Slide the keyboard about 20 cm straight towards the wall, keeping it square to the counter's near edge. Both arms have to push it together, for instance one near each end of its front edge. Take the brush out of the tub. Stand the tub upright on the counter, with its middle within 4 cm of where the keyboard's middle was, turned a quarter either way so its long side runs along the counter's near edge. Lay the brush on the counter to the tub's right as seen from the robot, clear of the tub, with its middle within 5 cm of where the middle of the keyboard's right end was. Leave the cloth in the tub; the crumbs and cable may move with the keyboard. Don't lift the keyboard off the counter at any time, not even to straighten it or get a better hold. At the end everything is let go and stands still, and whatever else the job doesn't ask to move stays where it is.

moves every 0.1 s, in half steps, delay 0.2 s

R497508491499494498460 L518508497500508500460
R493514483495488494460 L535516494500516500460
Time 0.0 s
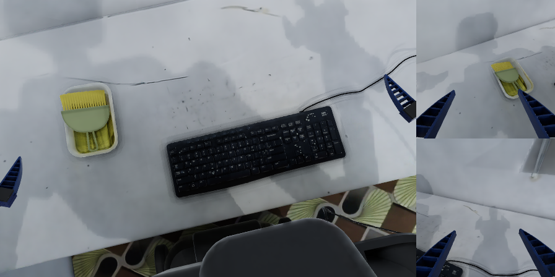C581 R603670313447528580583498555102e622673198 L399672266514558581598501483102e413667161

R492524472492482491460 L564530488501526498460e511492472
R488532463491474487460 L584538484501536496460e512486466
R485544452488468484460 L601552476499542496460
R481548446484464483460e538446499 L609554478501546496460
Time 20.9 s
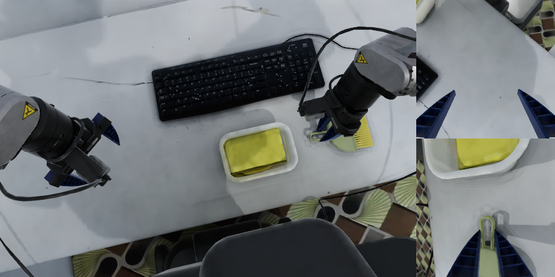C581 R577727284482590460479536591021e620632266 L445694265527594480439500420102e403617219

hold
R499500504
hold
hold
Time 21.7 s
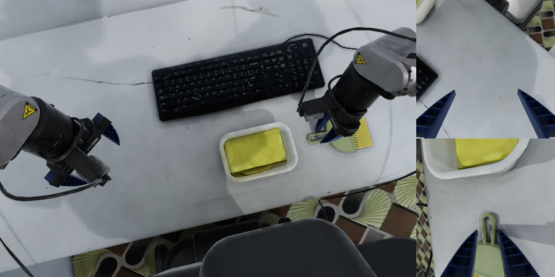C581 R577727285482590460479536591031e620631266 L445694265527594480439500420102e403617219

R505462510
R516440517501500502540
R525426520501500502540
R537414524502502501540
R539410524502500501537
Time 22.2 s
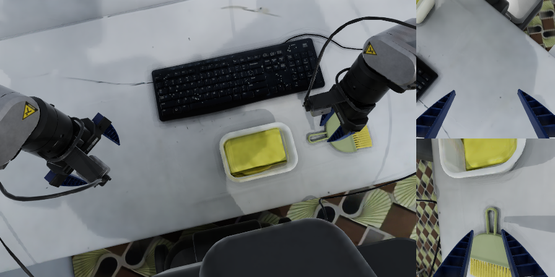C581 R580719286482590459479537591055e621628265 L445694265527594480439500420102e403617219

R531428522502500499525
R522448517502500501511
R514474508
R507490504
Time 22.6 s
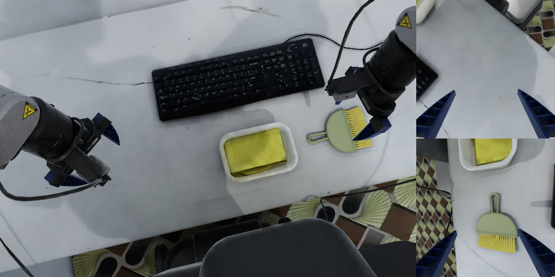C581 R586703290481590460479536591101e623620263 L445694265527594480439500420102e403617219

hold
hold
hold
hold
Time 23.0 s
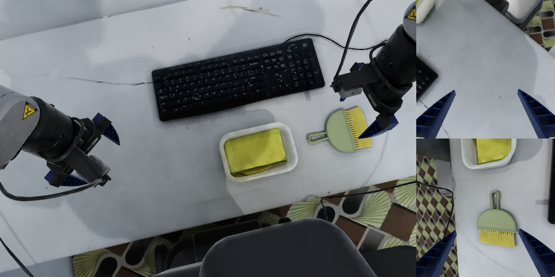C581 R587701291482590460479536591102e622617263 L445694265527594480439500420102e403617219

hold
hold
hold
hold
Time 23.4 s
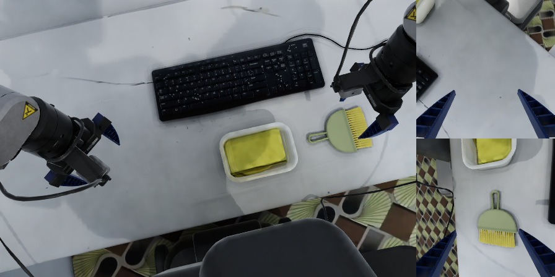C581 R587701291482590460479536591102e622617263 L445694265527594480439500420102e403617219

hold
hold
hold
hold
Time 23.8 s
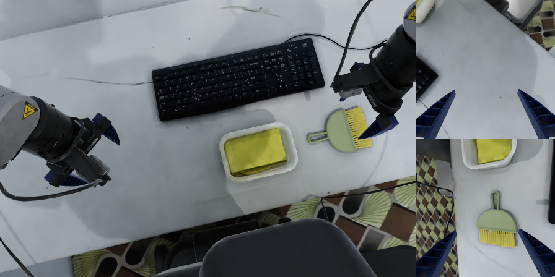C581 R587701291481590460479536591102e622617263 L445694265527594480439500420102e403617219

hold
hold
hold
hold
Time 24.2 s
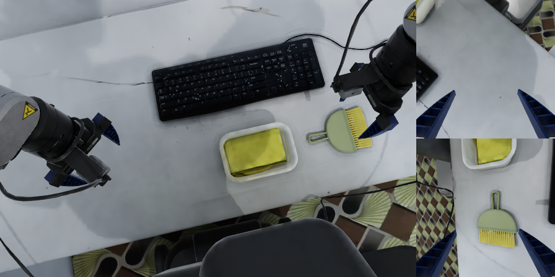C581 R587701291481590460479536591102e622617262 L445694265527594480439500420102e403617219

done
